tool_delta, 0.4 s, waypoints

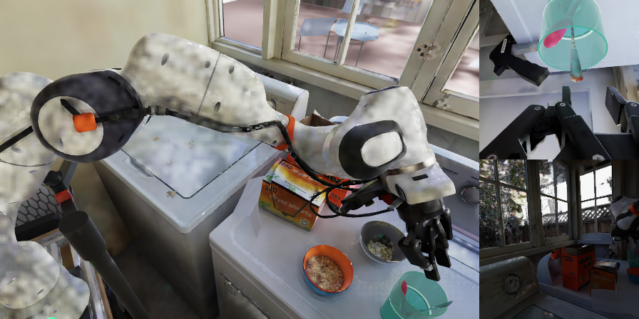R 368 478 233, 36 77 -52, 81 2 59, 38. Camera 685, 0 67 74, 100 0 0

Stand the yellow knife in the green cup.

R497490474503502498499
